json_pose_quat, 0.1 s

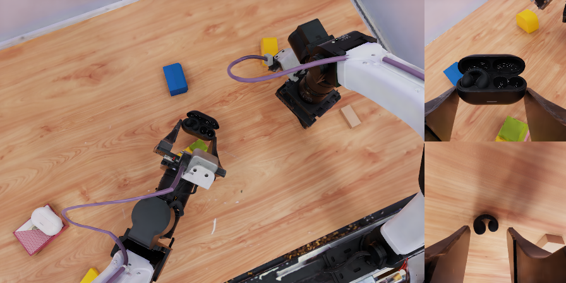R 309 -310 23, 5 1 -100, 34 -94 1, 42. L 340 -51 129, 70 -71 1, -68 -68 -28, 68. Camera 157 -6 755, 24 -10 -96, -39 -92 0
{"right": {"position": [0.309, -0.310, 0.023], "rotation": [0.001, 0.985, 0.173, 0.026], "gripper": 0.042}, "left": {"position": [0.340, -0.051, 0.129], "rotation": [0.179, 0.606, -0.361, 0.686], "gripper": 0.068}}

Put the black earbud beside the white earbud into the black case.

{"right": {"position": [0.306, -0.308, 0.013], "rotation": [-0.005, 0.985, 0.172, 0.013]}, "left": {"rotation": [0.179, 0.606, -0.362, 0.686], "gripper": 0.055}}
